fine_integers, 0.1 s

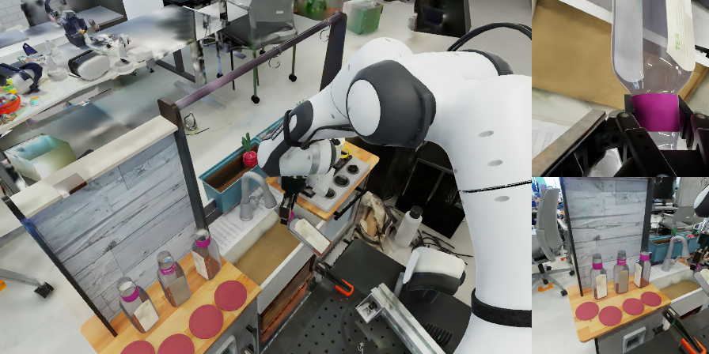R 549 -227 92, -5 22 -97, -40 89 22, 40. Camera 153 295 919, 48 -52 -71, -74 -68 0
54888,-22724,9176,6443,-30535,-3566,3976

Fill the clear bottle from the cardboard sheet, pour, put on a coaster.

55246,-22635,8467,6138,-30534,-3034,30
